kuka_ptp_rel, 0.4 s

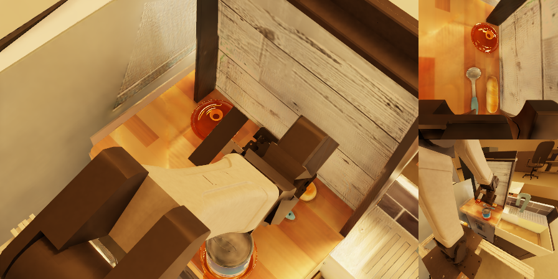R joints 2 107 56 -11 -21 -87, 410 34 62, 43 37 -83, 89 -1 45, 47. Camera 107 -119 806, 33 35 -88, 73 -69 0

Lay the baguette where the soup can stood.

PTP_REL {A1 -0.15, A2 0.07, A3 0.21, A4 -0.09, A5 -0.06, A6 -0.13}
GRIP(46.8)
